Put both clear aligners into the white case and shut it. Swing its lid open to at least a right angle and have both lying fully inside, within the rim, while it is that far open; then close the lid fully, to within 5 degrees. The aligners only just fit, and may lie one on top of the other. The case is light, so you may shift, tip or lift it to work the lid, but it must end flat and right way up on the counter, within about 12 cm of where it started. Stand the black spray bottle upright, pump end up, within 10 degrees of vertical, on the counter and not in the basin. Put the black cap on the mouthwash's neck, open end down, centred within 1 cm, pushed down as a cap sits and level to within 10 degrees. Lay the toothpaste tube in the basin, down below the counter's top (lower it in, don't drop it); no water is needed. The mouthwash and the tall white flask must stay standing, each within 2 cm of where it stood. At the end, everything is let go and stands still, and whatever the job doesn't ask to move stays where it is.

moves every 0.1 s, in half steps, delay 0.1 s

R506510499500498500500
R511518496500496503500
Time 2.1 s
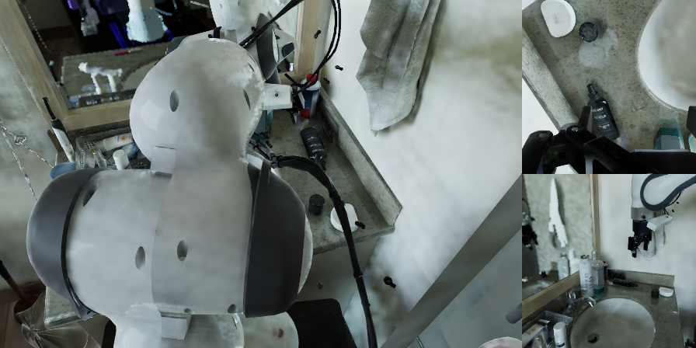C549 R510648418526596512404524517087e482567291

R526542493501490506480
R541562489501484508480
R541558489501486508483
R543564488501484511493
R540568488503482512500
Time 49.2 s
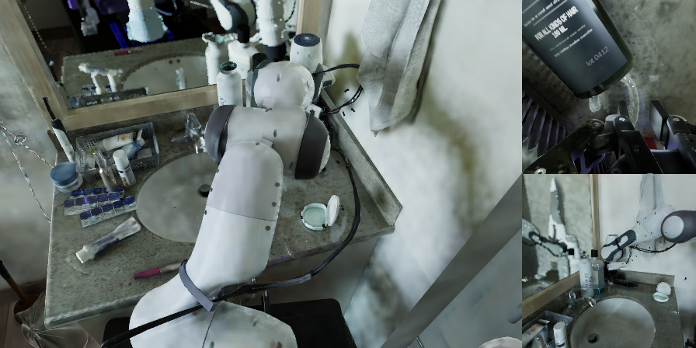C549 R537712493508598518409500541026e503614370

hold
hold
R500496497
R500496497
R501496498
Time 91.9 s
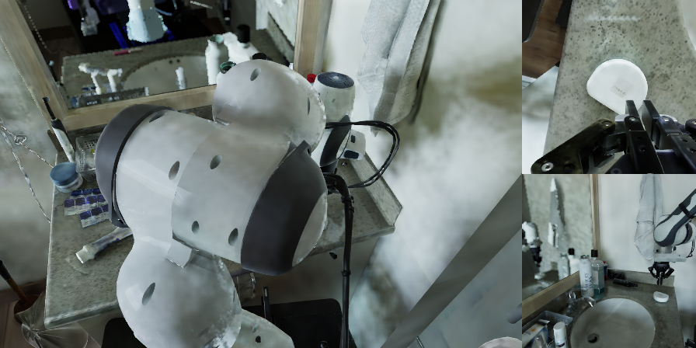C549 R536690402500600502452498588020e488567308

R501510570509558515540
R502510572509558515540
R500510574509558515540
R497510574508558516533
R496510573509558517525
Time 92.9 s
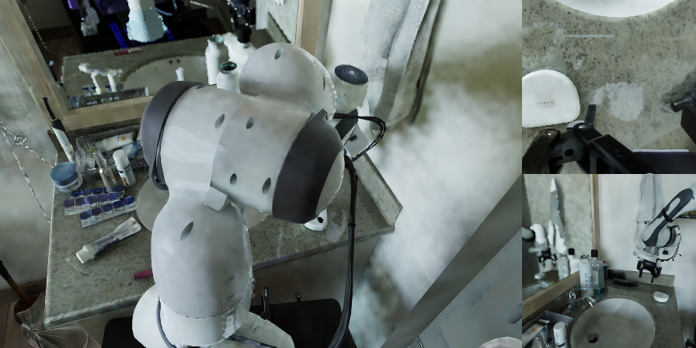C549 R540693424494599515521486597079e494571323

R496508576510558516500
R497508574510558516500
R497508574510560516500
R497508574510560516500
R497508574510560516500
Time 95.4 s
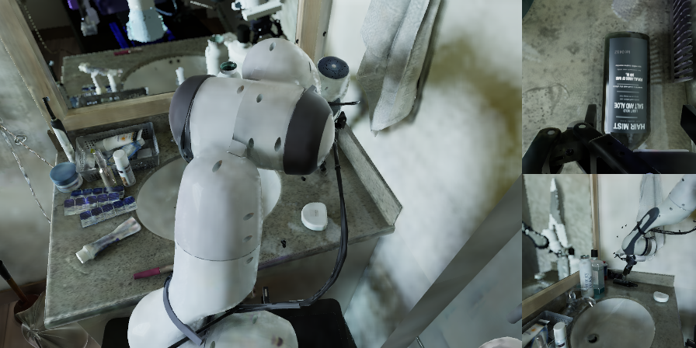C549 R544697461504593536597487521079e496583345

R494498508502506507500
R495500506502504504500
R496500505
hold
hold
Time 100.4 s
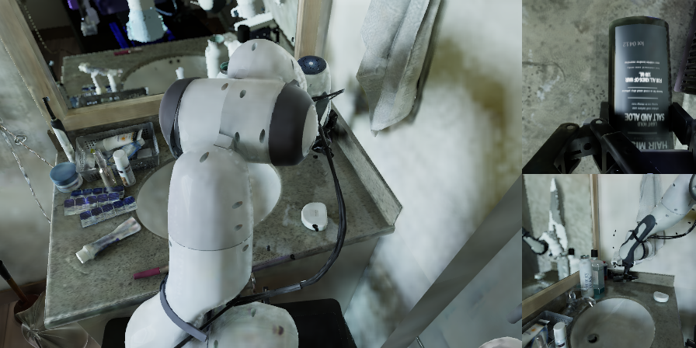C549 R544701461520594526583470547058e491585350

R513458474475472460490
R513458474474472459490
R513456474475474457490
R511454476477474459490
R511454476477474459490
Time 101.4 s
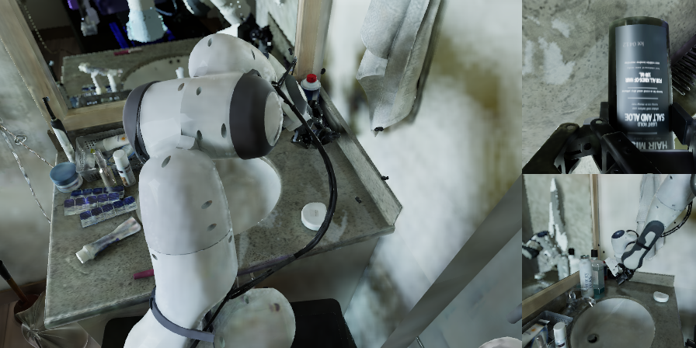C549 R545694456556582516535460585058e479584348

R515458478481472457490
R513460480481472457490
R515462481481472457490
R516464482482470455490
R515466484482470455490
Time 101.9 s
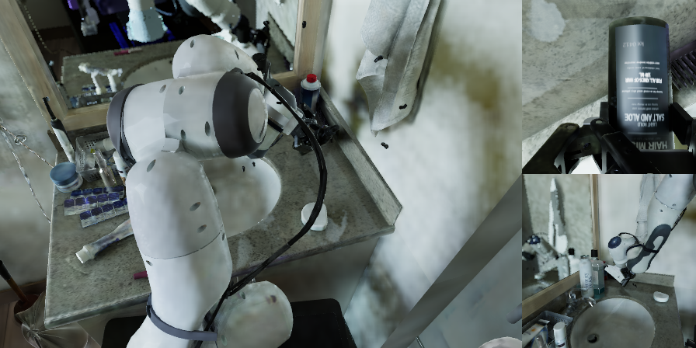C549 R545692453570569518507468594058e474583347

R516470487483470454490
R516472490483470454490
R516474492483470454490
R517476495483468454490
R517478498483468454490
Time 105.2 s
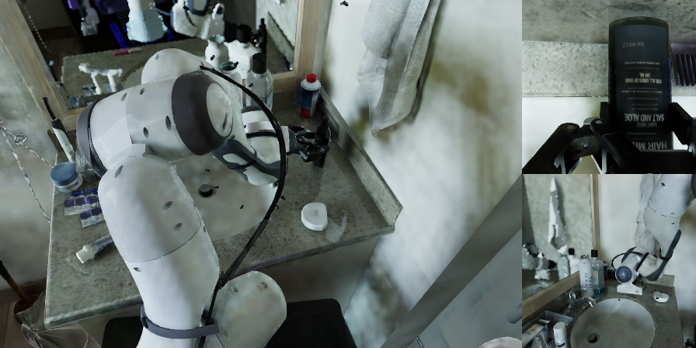C549 R547691449586535537461500592058e464586348

R500526500
R499526502
R499528502
R498526503
R498526503
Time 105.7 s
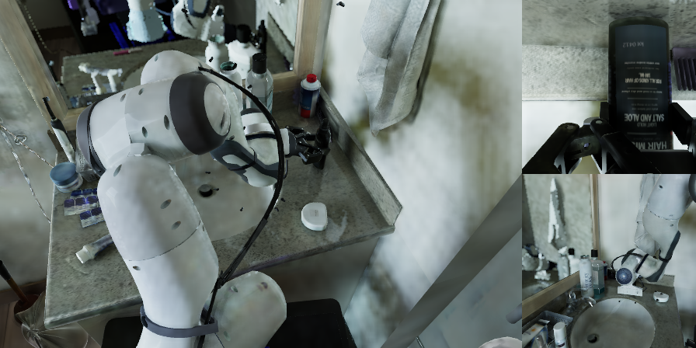C549 R547693449586535536461500592058e463587349

R499524504
R499524504
R499524504498498503529
R499524504498498503529
R499524504498500503529
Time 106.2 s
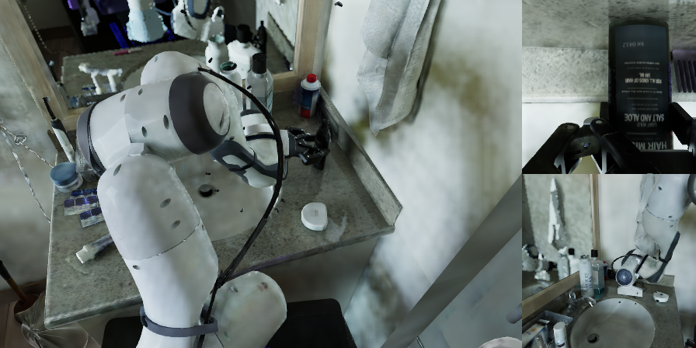C549 R547693449586535537461500592065e463587349

R498524503498500503522
R498524503498500503514
R498522503498500503505
R498516503
R499508502
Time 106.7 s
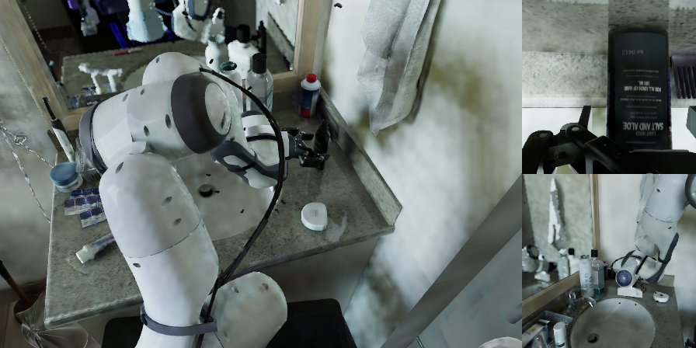C549 R547696449586535537460501592087e463588350

hold
hold
hold
hold
hold
hold
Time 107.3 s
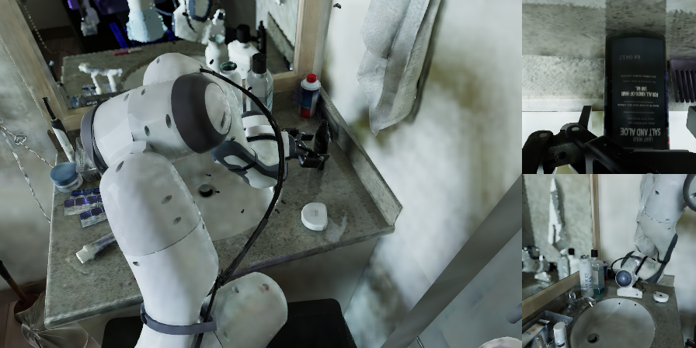C549 R547696450586536537460501592087e463589351

hold
hold
hold
R489492494
R479486488
R452466477
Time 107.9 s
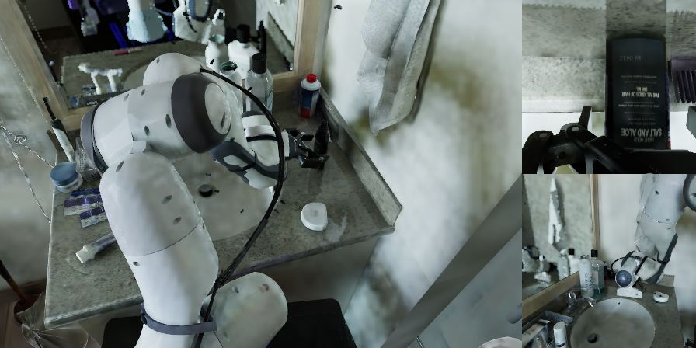C549 R547696450586536536461500592087e463588350

R426448465
R425452456497498500500
R434464451493498505500
R435480441490498510461
R432488434484496513461
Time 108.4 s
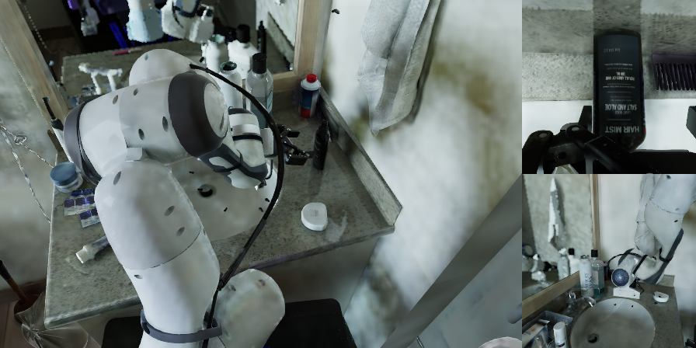C549 R534691447584538538459499591084e463582343

R431490436484496513464
R422490434485494516474
R418492433485494516482
R413492429484494518492
R435490441486496512500
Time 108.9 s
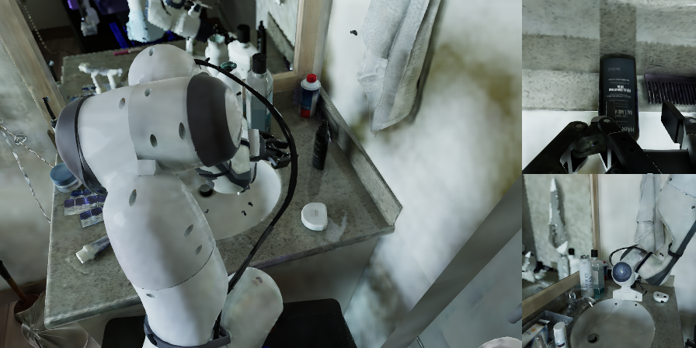C549 R520692439578550538456501590048e468576333

R435490441486496512500
R431492438484494513500
R422494434483494515500
R441494443487494510500
R437492441487494510500
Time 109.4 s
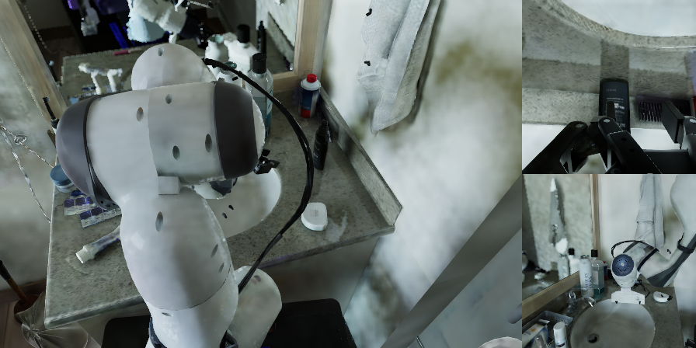C549 R508692433572559536453503588048e474571326

R434494438486494512500
R424496432483494515500
R441494443487494510500
R439494442486494512500
R436496439486494512500
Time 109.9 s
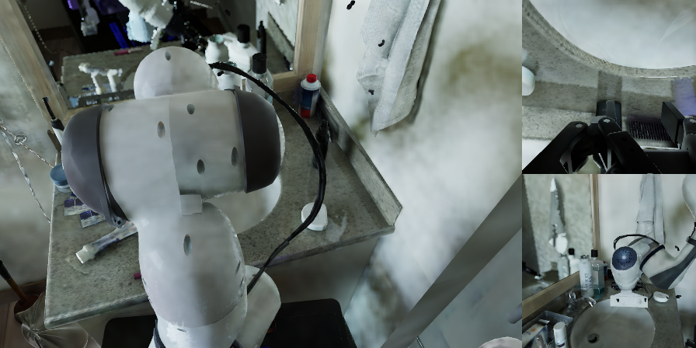C549 R494692426564569535449504586048e479569319

R427496435483492515500
R445496444485494509500
R443496443485494509500
R439496439484494510500
R427498435484492513500
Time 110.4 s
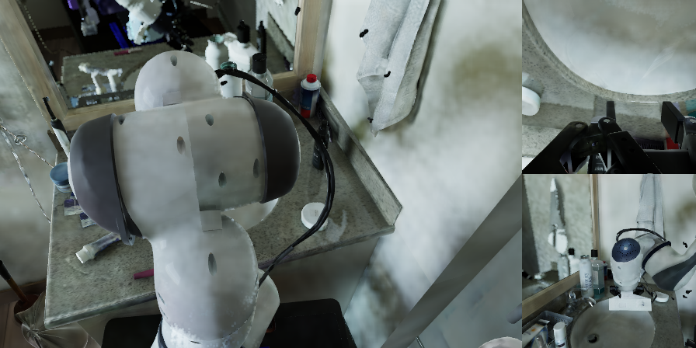C549 R481693419555577532445505584048e483568314

R445496444487494510500
R445498441485494509500
R441500439484494510500
R430500434483492512500
R448498444485494509500
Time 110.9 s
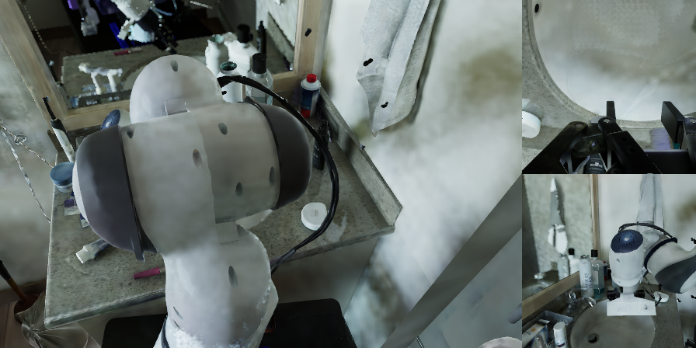C549 R467693412546584528442504581048e485567310

R446500442485494509500
R443500440484494510500
R432502434483492512500
R448500444485492509500
R445502444487492510500
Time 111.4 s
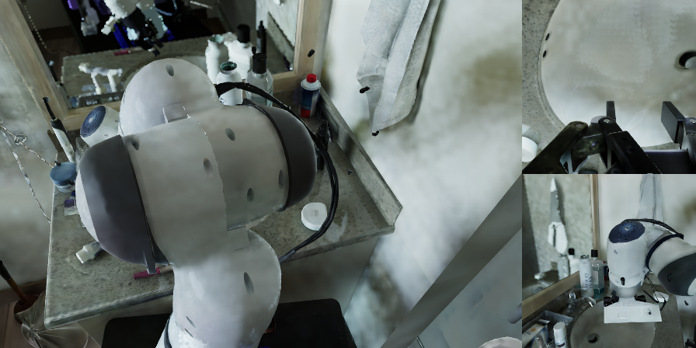C549 R454693405537590524438504578048e486567308

R442502441486492512500
R430504434483492515500
R446504445486492512500
R444504445486492512500
R438506443484492513500
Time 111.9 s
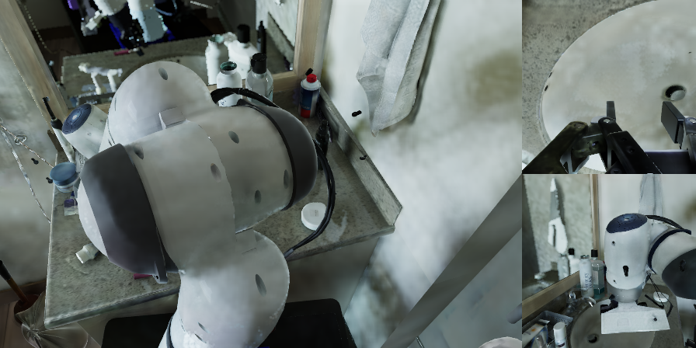C549 R442693398528594519435504576048e487567307

R426506439485492516500
R443506450489492511500
R443506450489492511500
R438506446484492513500
R427506440483492515500
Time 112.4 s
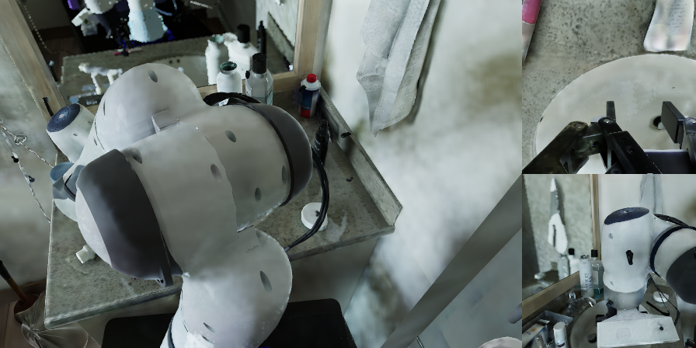C549 R430694391519597514432503573048e486567307

R446506452487492510500
R443506455489492511500
R443506455487492510500
R443506455487492510500
R448508459488494509500
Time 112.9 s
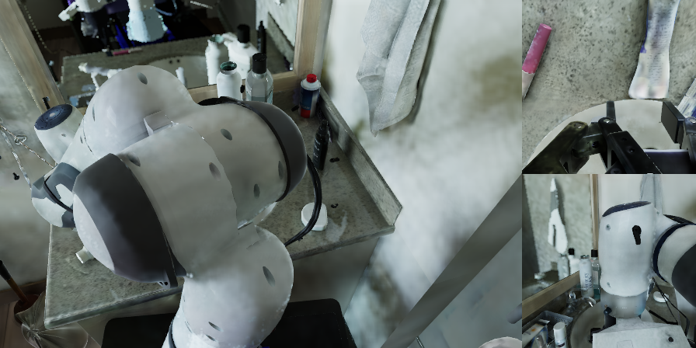C549 R417693383507600507429500570048e486567307

R459508468491494505500
R467510474492496504500
R475512477492496501500
R478512480493496499500
R479514481493496499500
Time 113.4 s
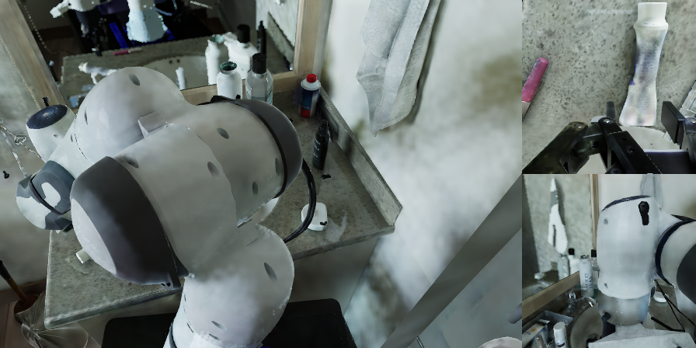C549 R410693379501600503428499569048e485567307

R481514482494496498500
R481514482494496498500
R481512482494496498500
R484512485494496498500
R490512487
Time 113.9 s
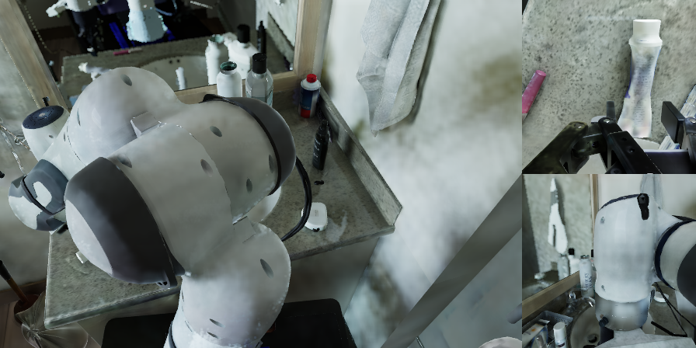C549 R406693377499600501427498568048e483567308

R496512489
R497514490
R499512492
R499512492
R501508496
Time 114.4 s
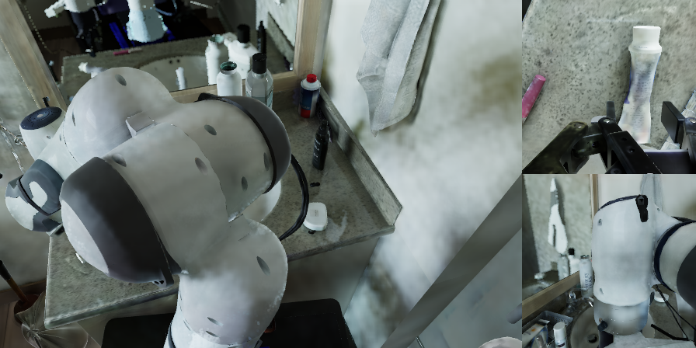C549 R405694376500600500426500567048e482567308

R502504497
hold
R504498498
R504496498
R504496498
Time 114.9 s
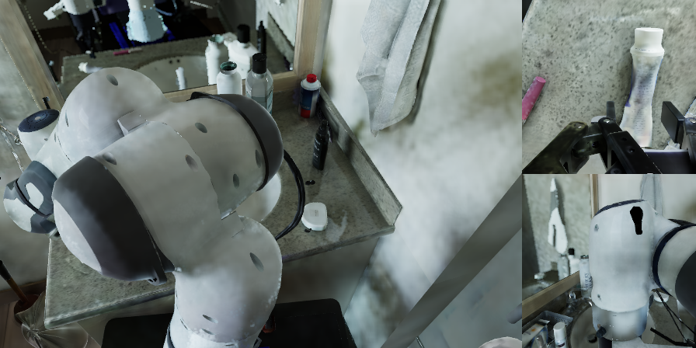C549 R405695376501600500426501567048e481567309

R503496500
hold
hold
hold
hold
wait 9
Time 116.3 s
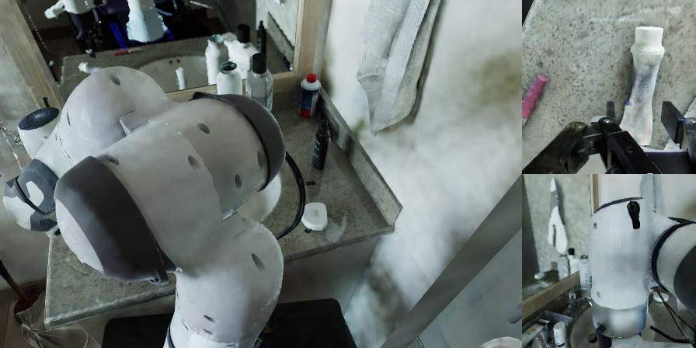C549 R405694376501600499426501567048e481567309

hold
R486512502502504501500
R472524503502506501500
R471548505502508501500
R471566511503508500500
R479574514504506498500
R486572514
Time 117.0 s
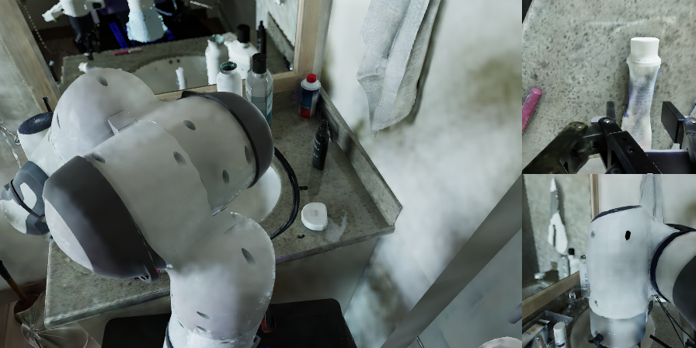C549 R402699375499600498428501569048e477567310

R490564513
R491554511
R493544509
R493538509
R492536507
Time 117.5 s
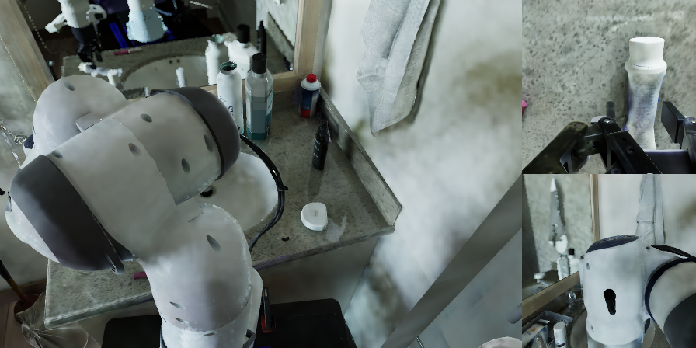C549 R402707376501600499429501570048e469568312

R492536507
R493536505
R493534505
R493528505
R492522504
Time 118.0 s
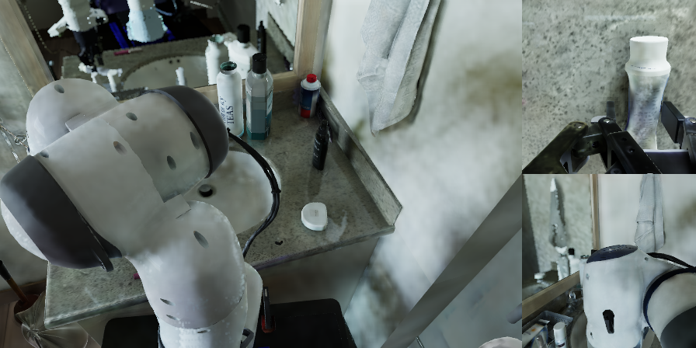C549 R402710376501600499429501570048e466569313

R492518504
R492516504
R495516503
R499512504
R502506504
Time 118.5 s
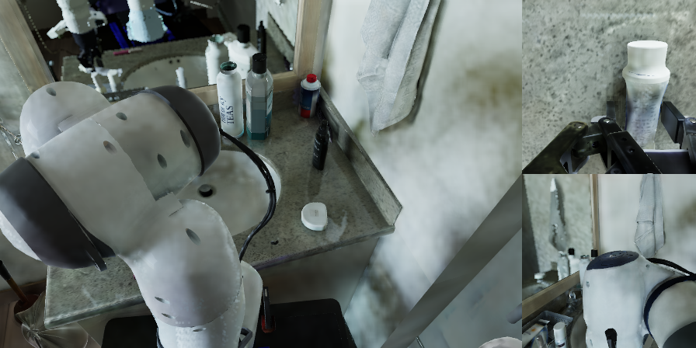C549 R401712376500600500428500570048e464570314

R502502504
R500498503
R499496502
R500496500
R500496500
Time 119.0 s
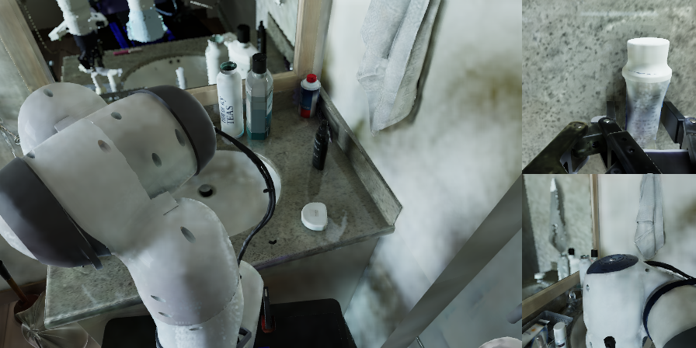C549 R401712377500600500428500570048e464570314

R500496500
R500496500
R498496499
R498496499
R500496500
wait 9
R502500497498500499460
R502500497498500499460
R501500498498500499460
R500500500498500499464
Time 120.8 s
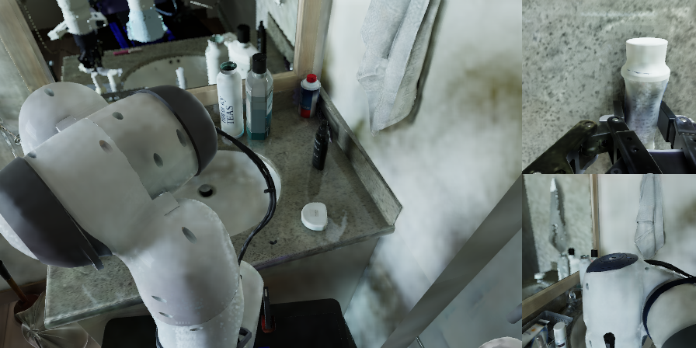C549 R401712377500600500428500570027e464570314

R500500500498500499473
R500500500500500500476
R499486502500500500476
R499470502500500500476
R511446511500504500490
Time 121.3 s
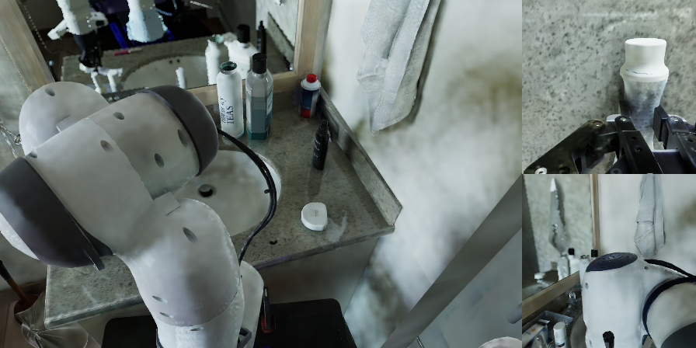C549 R401711376501600499428501570025e466569313

R523426523
R546438541503510500490
R566456555504516501490
R575478557504518498490
R581496559504518498490
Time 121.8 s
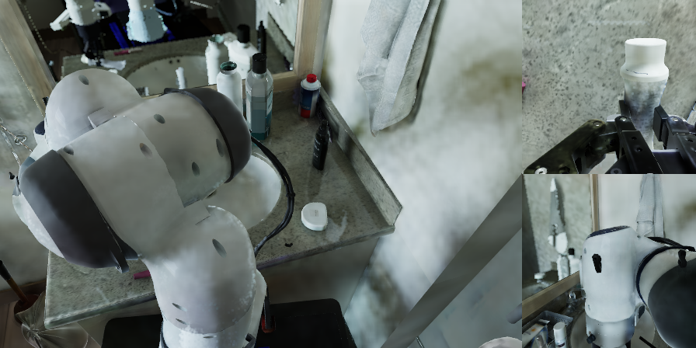C549 R407702382499600498432501573025e473568312

R581504556502516497490
R582508557502514497490
R561508543504510498490
R561510545504510498490
R563512549505510497490
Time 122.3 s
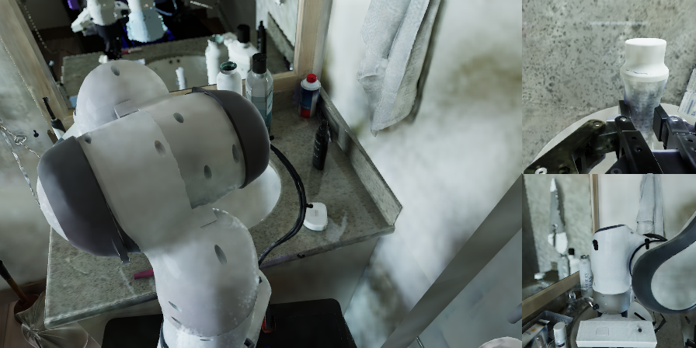C549 R421702392499600498441501581025e476568313

R572514557505512497490
R557514547505510497490
R558522553505508497490
R558530559505508497490
R564538568505508497490
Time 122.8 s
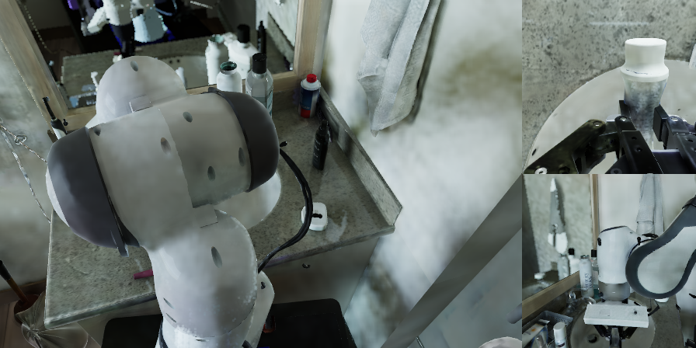C549 R433703399499600497446502584025e477568315

R567548573505508497490
R566558575505508497490
R565564576505506497490
R561572574505504494490
R561576574505502494490
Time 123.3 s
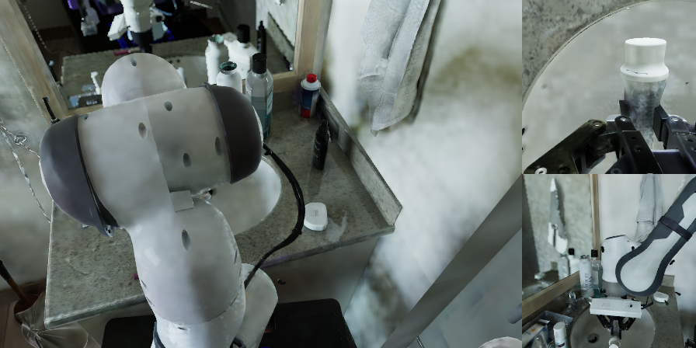C549 R445711408497600497451501587025e472571322

R560580573505500494490
R543564559505500494490
R542566556505498494490
R541570558505498494490
R547576560507498495490
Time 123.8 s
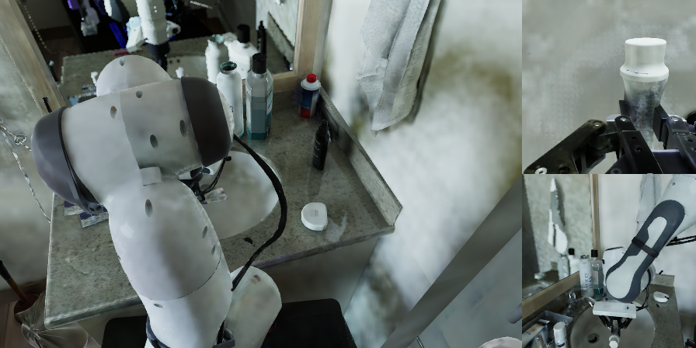C549 R454721415498600497451501587025e464576332

R540564552505500494490
R532568543505500494490
R520566536504500495490
R514566531505500497490
R515562530505500497490
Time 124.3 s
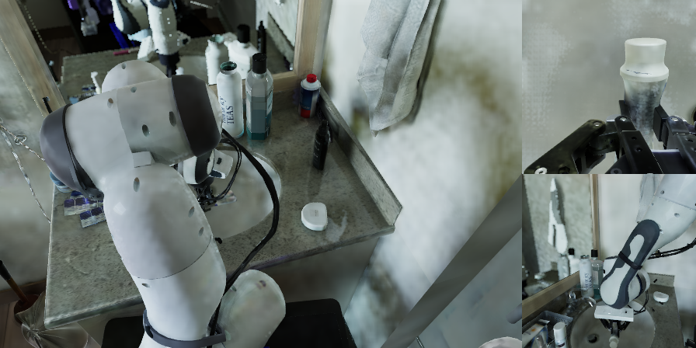C549 R460731420498600497451502587025e460581340

R513554528505500497490
R513546526504500495490
R510538523504500495490
R507536521505500497490
R505534519505500497490
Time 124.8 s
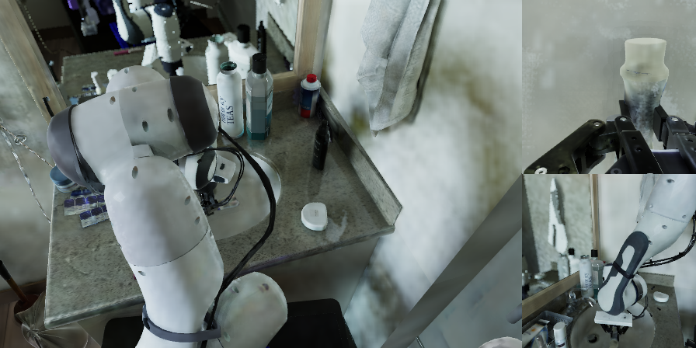C549 R461737421499600497451502587024e459585345

R506536518505500497490
R506536518507500495490
R506530518507500495490
R508524516505500497490
R508520516505500497490
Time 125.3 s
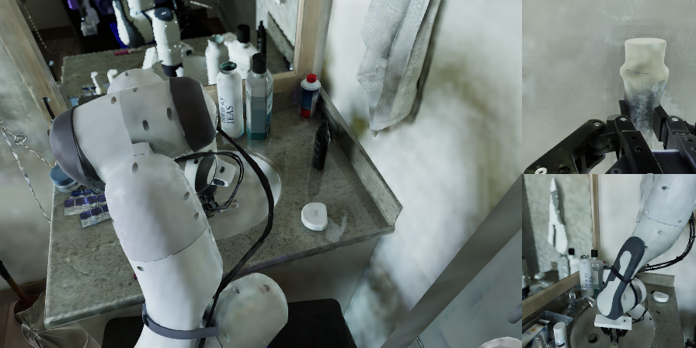C549 R461740421499600497451502587024e458587347

R508516516505500497490
R508516516505500497490
R506516515505500497490
R506514512
R504512508
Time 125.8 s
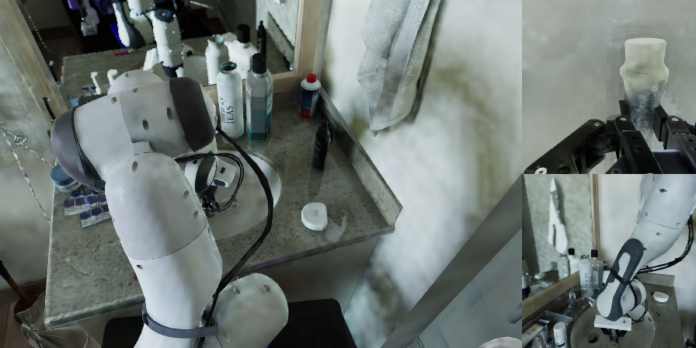C549 R461741423500600499451501587025e457588348

R502506504
hold
hold
R500496500
R500496500
